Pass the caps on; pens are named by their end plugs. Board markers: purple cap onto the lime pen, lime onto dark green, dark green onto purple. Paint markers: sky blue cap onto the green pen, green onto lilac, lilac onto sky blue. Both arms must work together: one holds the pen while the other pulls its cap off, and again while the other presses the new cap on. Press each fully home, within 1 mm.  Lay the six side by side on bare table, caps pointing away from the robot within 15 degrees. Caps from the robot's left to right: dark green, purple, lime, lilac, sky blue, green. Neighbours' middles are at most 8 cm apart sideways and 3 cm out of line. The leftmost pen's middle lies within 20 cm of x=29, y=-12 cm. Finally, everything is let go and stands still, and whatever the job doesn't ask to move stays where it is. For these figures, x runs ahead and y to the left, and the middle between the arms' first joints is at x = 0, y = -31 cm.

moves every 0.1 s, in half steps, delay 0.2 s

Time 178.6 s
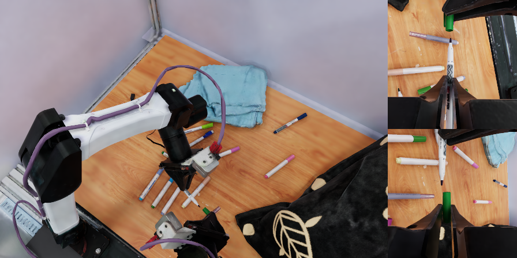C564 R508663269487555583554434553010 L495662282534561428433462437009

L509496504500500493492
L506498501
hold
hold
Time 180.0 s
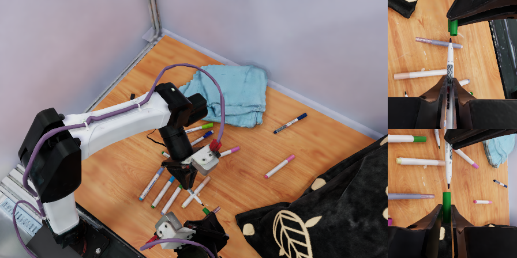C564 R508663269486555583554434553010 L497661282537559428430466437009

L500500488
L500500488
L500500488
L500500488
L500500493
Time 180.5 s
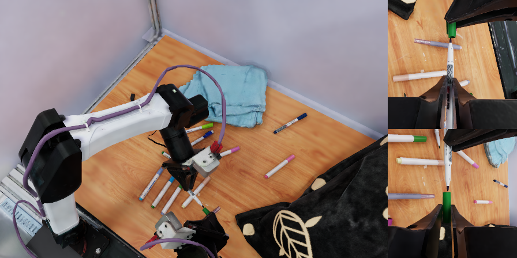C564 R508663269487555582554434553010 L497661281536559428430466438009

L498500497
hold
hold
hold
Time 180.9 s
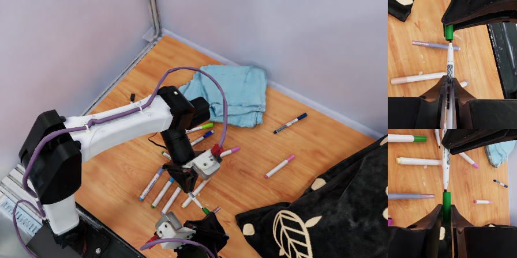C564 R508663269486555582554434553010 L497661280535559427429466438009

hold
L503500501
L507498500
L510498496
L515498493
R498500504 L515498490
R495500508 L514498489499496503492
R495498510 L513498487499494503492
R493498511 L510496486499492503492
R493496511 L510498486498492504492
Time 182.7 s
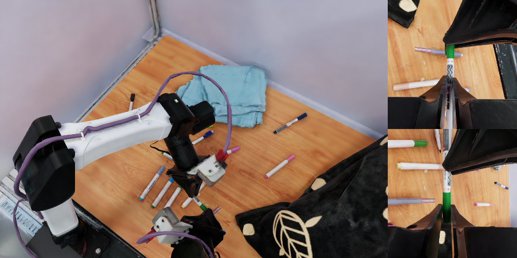C564 R506663272487556582554435553010 L500661277537560429430468436009

R417418545532480536491 L544460446473502479492
R421420543531480535491 L542462450476502480492
R420418541531480535491 L540460451474502481492
R420416541531480535491 L540458451474504481492
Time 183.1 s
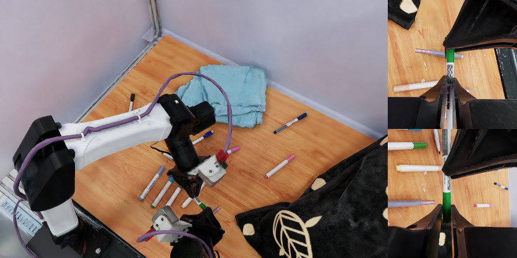C564 R506663272487555582554435553010 L501662277538559429430468436009

R420416541531480535491 L539458449474504481492
R451444524521486522491 L524470466484502489492
R481472507510494508491 L506484484492500498492
R496486500504498502491 L500490493495500503492
R509498492500502496491 L493496500499498506492
R509498492 L494496499499498506492
R507498493 L493496497499498506492
R504496495 L495494496497500507492
R502494496502500499491 L497494495496500505492
R502494496 L497494495
R502494496 L497494495
R502494496 L497494495
R502494496 L497494495
R502494496 L497494495
R502494496 L497494495
R502496496 L498496497
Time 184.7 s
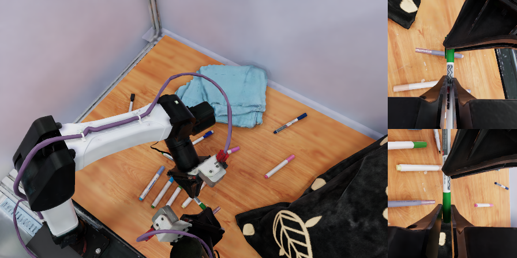C564 R506664272487555582554435553010 L501662277538560429430468436009

R504500495 L498498497
R505502497
R505504497 L499504498
R505506497 L499504498
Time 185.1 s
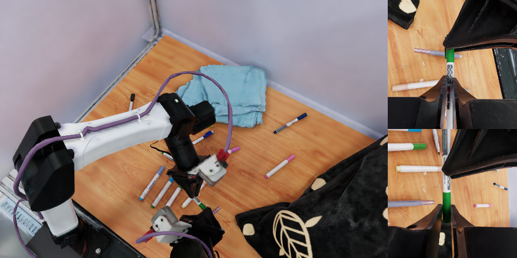C564 R506662272486555583554434552010 L501661277537559429431467436009

R505506497 L499506498
R505506497 L499504498
R505506497 L499504498
R505506497 L499504498
R506506498 L500504500
R504504500 L500504500
R504504500
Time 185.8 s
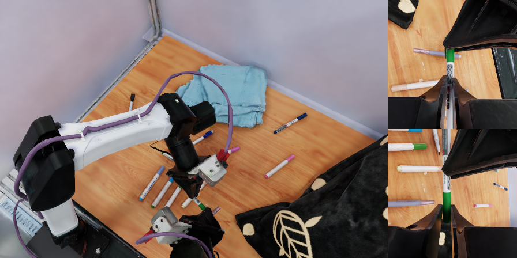C564 R506662272486555583554434552010 L501661277537559429431466436009

R504502500
R504502500
R504502500499500498523
R504502500499500498523
R504502500499500498521
R494500499 L505502504
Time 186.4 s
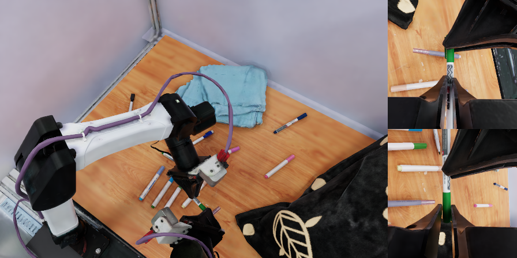C564 R506663272487555583554434552021 L500661276537559428431465437009

R489498502 L507504507505500497492
R489498502498496504500 L507504507505500497492
R489498502 L507504507505500497492
R491490489 L497508514507490496492
R493480481 L486510519508480495492
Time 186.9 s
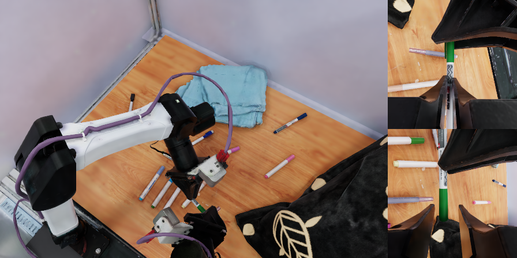C564 R507663271489555583553433552032 L500661276536559427431464437009

R497468466 L456516535513454494492
R500460455503498505500 L435510555520430490492
R502462458505502504500 L415514580528410492492
R509472466504504502500 L416520596531400492492
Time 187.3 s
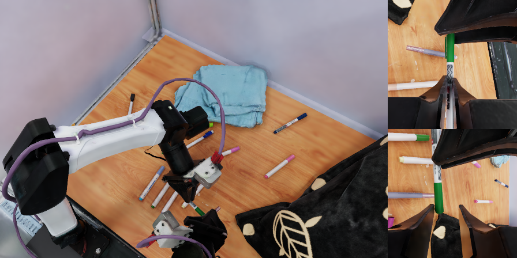C564 R507662269487557581552435555033 L496664275543558431438464431009

R505496478 L426524604533396493492
R504512483496504498500 L426526608533394496492
R501516487496504498500 L423526610532392499492
R499512491 L417524612532392501492
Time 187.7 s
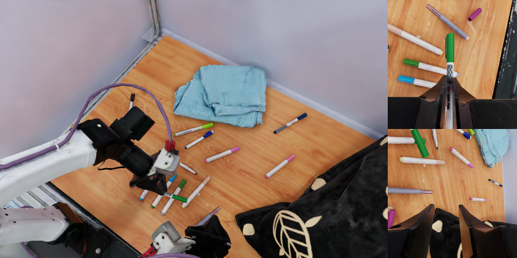C564 R507656265485554583553434552033 L480667283569562463475472407009

R499510491 L412522612531390504492
R498508494 L404524610529388508492
R498508494 L399524609528390511492
R500506496 L395522607526390512492
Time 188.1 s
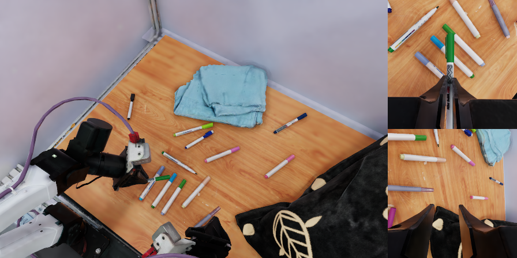C564 R508657264486555583553434553033 L468672294576564507523483404009

R499504498 L399520599525398513492
L405516593524406511492
L423526580521424510492
L435538569519438507492
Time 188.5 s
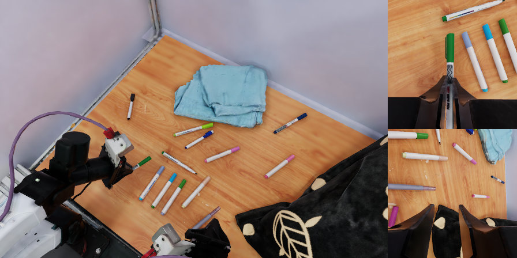C564 R508657263487555583554434552033 L455677304561566544563492423009

L455544557519456504492
L467542549518468503492
L479522546522478501492
L486502549523482499492
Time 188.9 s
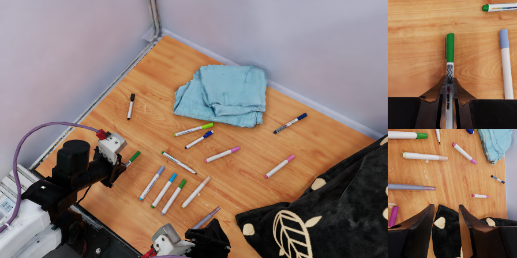C564 R508657263487555583554434552033 L448687308547568556579496439009

L483498541520484502492
L482500535515484502492
L480498529514486503492
L480498524511486502492
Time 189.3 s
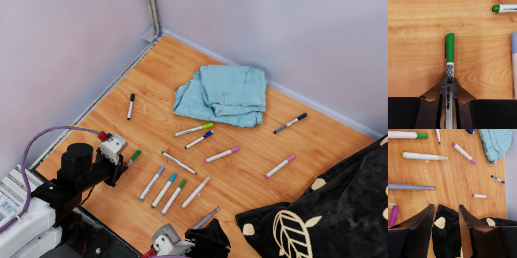C564 R508658263487555583554434552033 L449689311546565560581497441009

L479498523511486502492
L480500520509486504492
L480498520509486504492
L480498520509486504492
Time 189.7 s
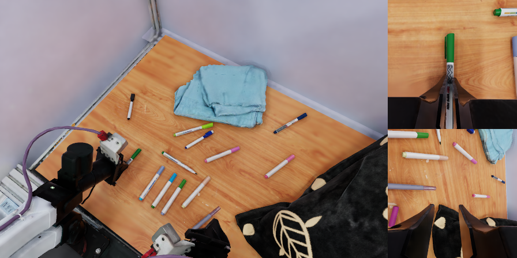C564 R508658263487555582554434552033 L449689312546564561581498441009

L480498517508488505492
L485498514508490505492
L491498508505494504492
L495500503
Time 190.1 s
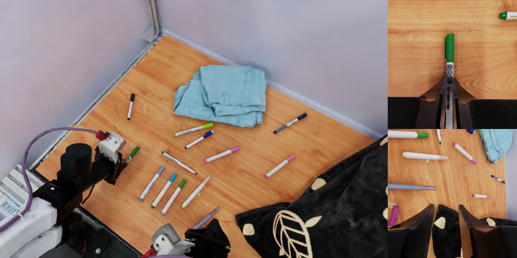C564 R508658263487555582554434552033 L447689313544563565583499444009

hold
L502502496
L504502495
L502502496
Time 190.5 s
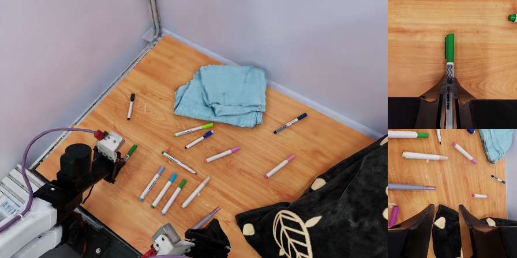C564 R508658263487555582554434552033 L446689314541562567585502447009

L502502496
L502502496
L502502496
L502502496
L501502497
L501502497497502499516
L501502497497502499516
L501502497497500499515
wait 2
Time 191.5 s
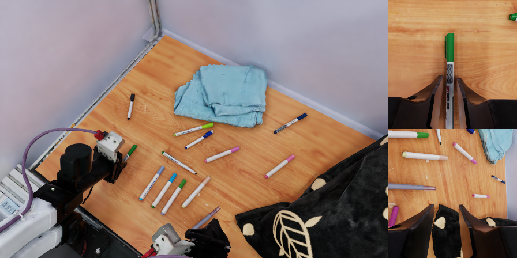C564 R508658263487555582554434552033 L446690314540562567585502447023

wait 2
L502492503503502498500
L503484508507502496500
L505474511511502495500
L508464516516502492500
L506446520519500493500
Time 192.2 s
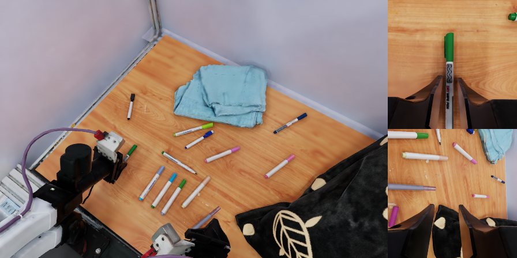C564 R508658264487555583554434552033 L446689314541562567585501447024

L506432520517500494500
L516414521511504495506
L527390528508508497506
L572402547503524501521
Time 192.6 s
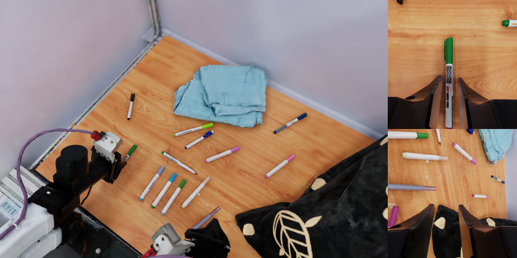C564 R508658264487555583554434552033 L446685314543558569585502447025

L611432555494538506517
L649468564489554512513
L666472579493562511500
L680452597505568504500
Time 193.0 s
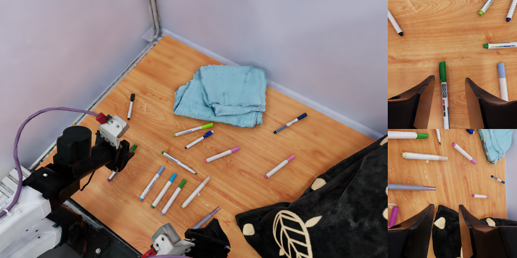C564 R508658264487555583554434552033 L455675319548563561578501438045

L691436604512574500500
L680454590510572501500
L660480567505568504500
L617512539503552505500
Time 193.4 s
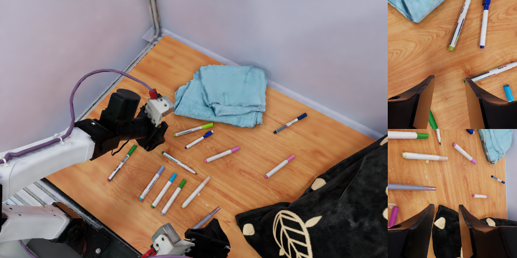C564 R508658264487555583554434552033 L480675332558572539556499417046

L589528524502536503500
L561524514504524500500
L546510513507516496500
L537488514509512492500
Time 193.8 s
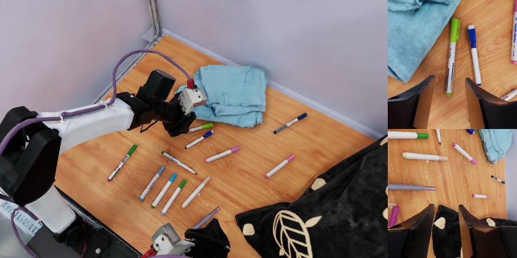C564 R508658264487555583554434552033 L497680338561576523537498407046

L534474516512508490500
L533468519512508490500
L533468519512508490500
L533468519512508490500
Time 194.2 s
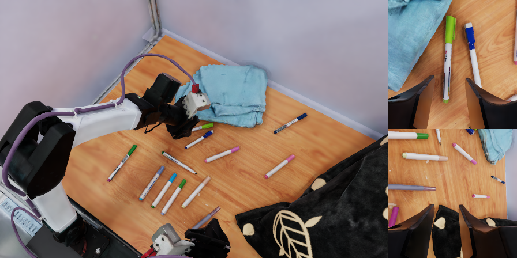C564 R508658264487555583554434552033 L498684338560577520534497406046

L531470516512508490500
L527476513511506491500
L518484510507504493500
L510490508504502495500
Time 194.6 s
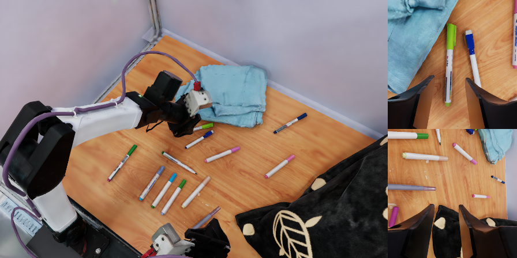C564 R508658264487555583554434552033 L500682339562575521533499406046

L503494505
hold
hold
L497502499
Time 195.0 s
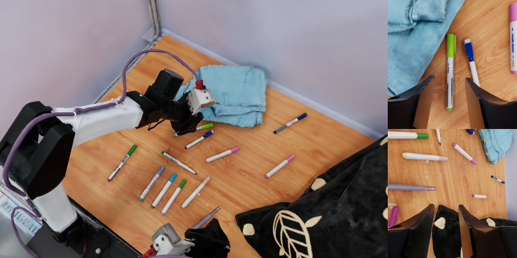C564 R508658264487555583554434552033 L502680340565573522531501405046

L497502499
L497502499
L497502499
L497502499
L497502499
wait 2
L497514499500500500483
L497526499500502500483
L496544500500502500486
L493562497499504503500
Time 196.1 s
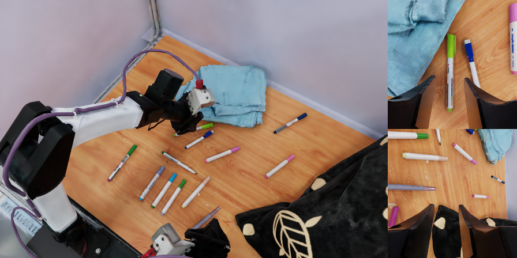C564 R507658264487555583554434552033 L502680340565573522531501405036

L491564494
L492556491
L493538493
L494526494
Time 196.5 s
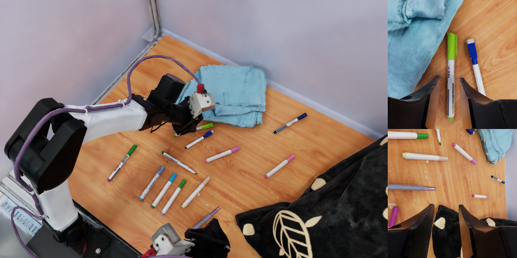C564 R507658264487555583554434552033 L503686341565573521530500405029

L494520494
L491518494
L490518492
L489518490
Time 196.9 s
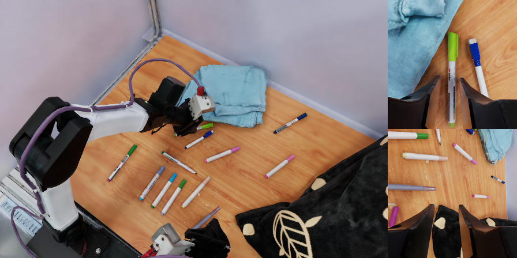C564 R507658264487555583554434552033 L503688341566572522530501405029

L490518488
L490518488
L491516489
L494510494
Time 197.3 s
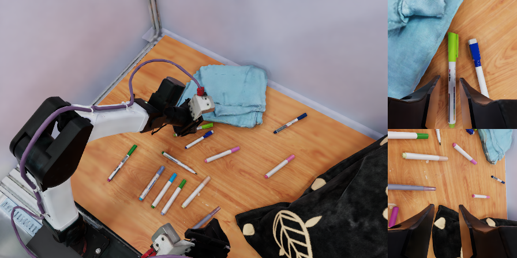C564 R507658264487555583554434552033 L503689341566572521530502404029

L497504499
L498504497
L498504497
L498504497
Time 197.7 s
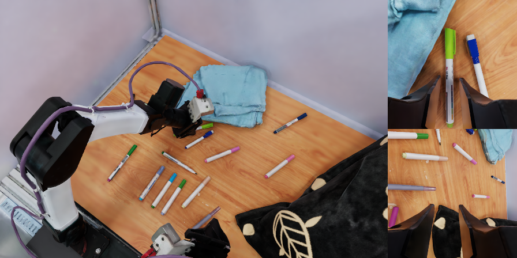C564 R507658264487555583554434552033 L503690340566573521529501404029

L496504498
L496504498
L496504498
L496504498
L496504498
L496504498
L496504498498500501471
L496504498498500501472
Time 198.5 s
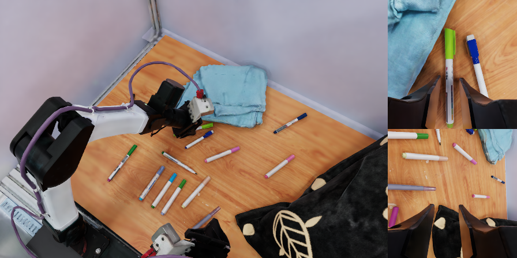C564 R507658264487555583554434552033 L503690340566573521528501404029

L496504500498498501481
L496504500499498503492
L496504500499498503492
L496504500499498503492
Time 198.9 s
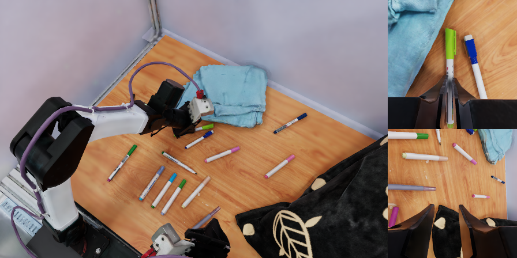C564 R507658264487555583554434552033 L503690339566572520528501404009

R491494513 L496496500
R480488524 L496490500
R469482541 L496480500
R463482547 L496470500
R470490535 L496460500
R479496523 L496450500
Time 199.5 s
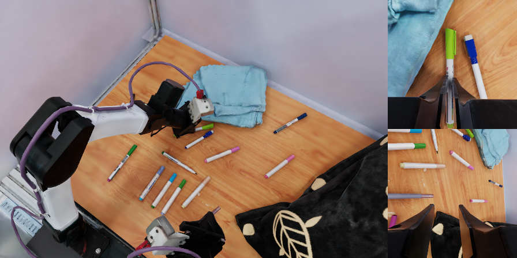C564 R504655268487554583555434551033 L503690339566572520528501404009

R494506506493500497500 L498426504
R501510497492500495500 L503402508
R506512494492500495500 L506382491502510496492
R506512494495500496500 L514366477502522492492
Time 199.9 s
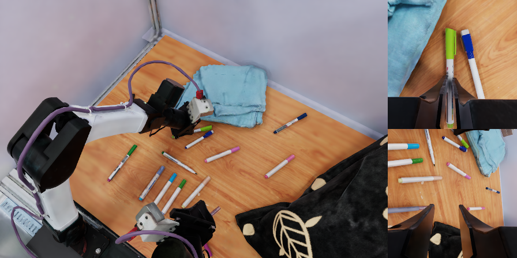C564 R500652273486553584555434551033 L501689337564575517528498404009

R506514494495500496500 L521372432497546488492
R506512494495500496500 L527386389489570486492
R506512494495500496500 L525402349480586487492
R504512495 L526410325474598488492
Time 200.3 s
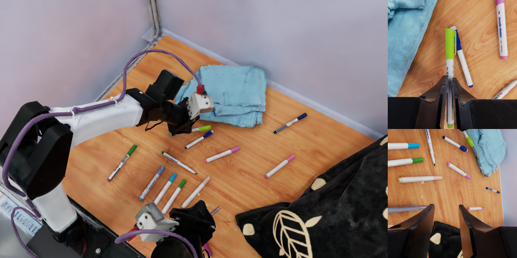C564 R500652273486553583555434551033 L500679333563577508520495402009

R503510498 L526410313472602489492
R502506499 L521408312470602490492
L514420323471594495492
L506436333469588500492
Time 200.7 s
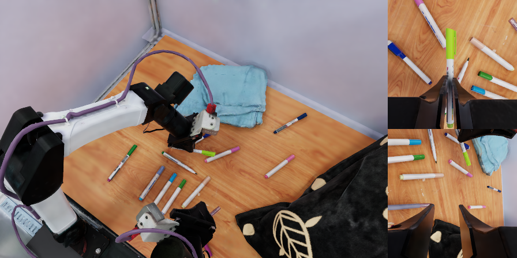C564 R500654273487555582554434553033 L502671311559577473478483404009

L498450359472572504492
L496452382473560503492
L495452413478542499492
L499452434483530496492
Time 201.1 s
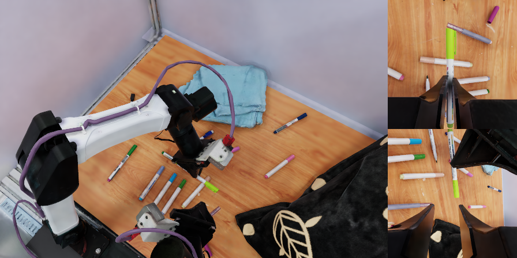C564 R500654272487555582553434553033 L503666290539574444443472423009

L503456456487518494492
L506460468490510492492
L511464476490506492492
L512466481492504491492
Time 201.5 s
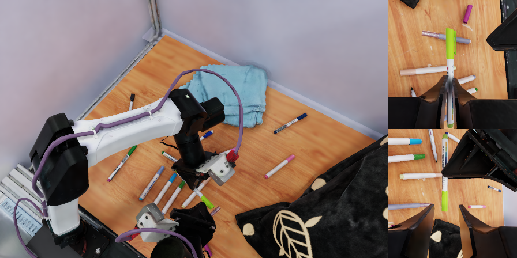C564 R500654272487555582553434553033 L501664283528571436434466433009

L512466481493504493492
L514466481493504493492
L514470484493502493492
L509480487494502494492
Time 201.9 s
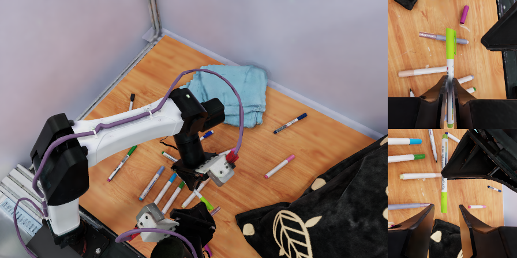C564 R500654272487555582553434553033 L501663282527571435432466435009

L502492492
hold
hold
hold
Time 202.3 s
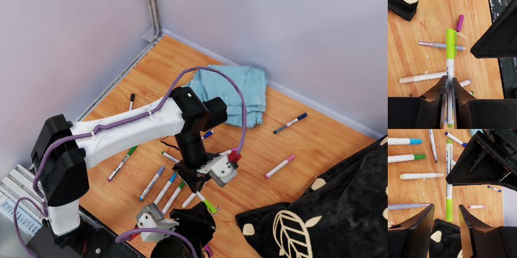C564 R500654272487555582553434553033 L502660280529568432431466437009

hold
R511506498
R521512499
R535524499501502502500
R544528503
R542522511505504504500
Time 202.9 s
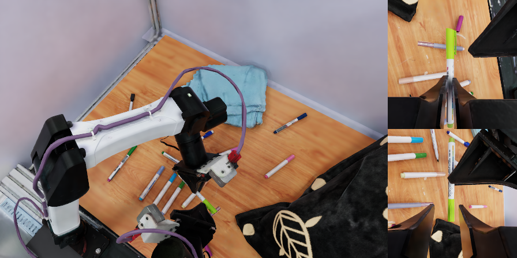C564 R501656272487556582553434554033 L502660280529567432431465437009

R531512518508502505500
R517502520509500506500
R512502519508498505500
R506502513505498504500
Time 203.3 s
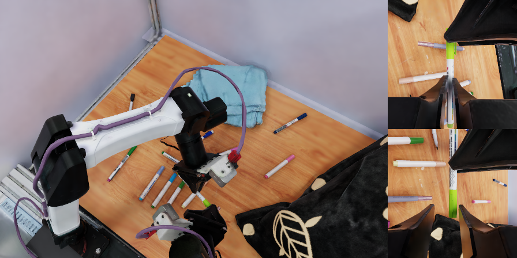C564 R508662272489557581554435553033 L502660280529567432431465437009

R503500508
R500502504
R502504503
R504504502
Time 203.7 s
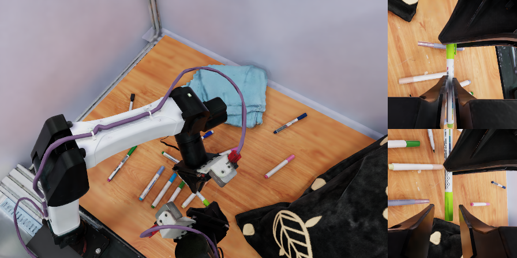C564 R508661274488555582554434552033 L502660280529567432431466437009

R504504502
R504504502
R504504502
hold
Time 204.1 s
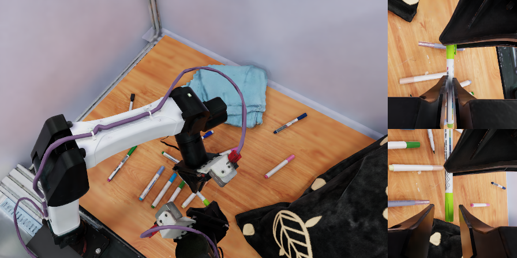C564 R508661274487555583554434552033 L503660280529567432431466437009

hold
hold
hold
hold
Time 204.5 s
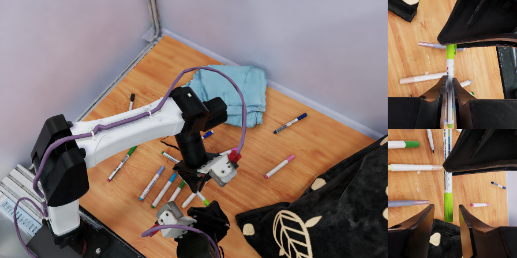C564 R508662274487555583555434552033 L503660280529567432431466437009

hold
R499500498500500500468
R500500500500500500468
R500500500500500500479
R501502497498500501491
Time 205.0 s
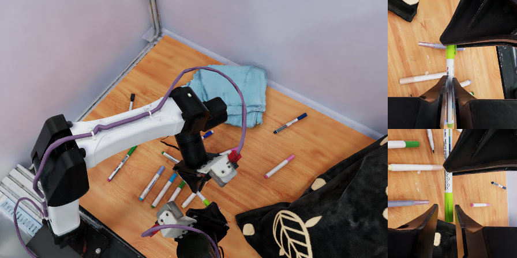C564 R509662274487555583555434552016 L503660280529568432431466437009

R499502498498500501491
R499502498498500501491
R503502493 L496500505
R508502490 L492500510
R513502483 L486500516
R518500477 L479500523
R526500467 L472498527
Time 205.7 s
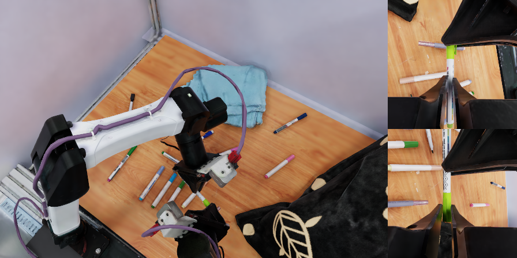C564 R509662275487554583555434552010 L503660280529568432430466437009

R535502459 L465500539
R551506449494504494491 L462502548
R563512439492506491491 L457506556505496504492
R569530437482512495491 L459512559510496508492
